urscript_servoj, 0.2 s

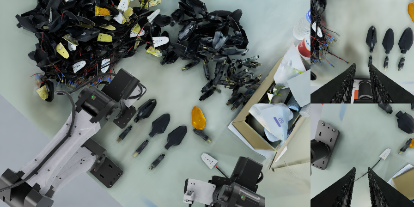R joints 14 67 54 -78 -6 -106, 153 -140 120, -5 11 -99, 87 50 1, 31. L joints 4 55 46 -69 0 3, 170 215 116, 20 2 -98, 2 -100 -2, 32. Camera 77 6 1052, 18 15 -97, 65 -76 0
servoj([0.2479, 1.1677, 0.9371, -1.3619, -0.1117, -1.8538]) # right
rq_move(172) # right
servoj([0.0785, 0.9673, 0.8086, -1.2051, -0.0060, 0.0532]) # left
rq_move(167) # left

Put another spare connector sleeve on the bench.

rq_move(169) # right
servoj([0.0837, 0.9713, 0.8346, -1.2485, 0.0153, 0.0746]) # left
rq_move(168) # left
